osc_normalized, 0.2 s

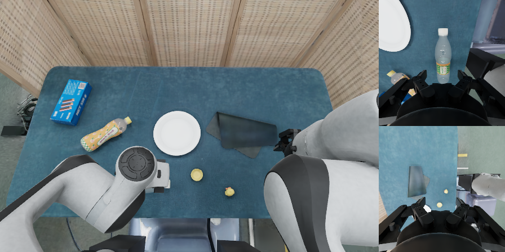R 327 -254 323, -1 1 -100, -100 2 1, 85. L 298 154 128, 0 24 -97, -100 -3 -1, 85. Camera 228 -27 844, 36 1 -93, 4 -100 1

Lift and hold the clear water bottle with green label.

[0.000, 0.000, 0.000, 0.000, 0.000, 0.000, -1.00, 0.001, 0.039, -0.152, 0.000, 0.000, 0.000, -1.00]
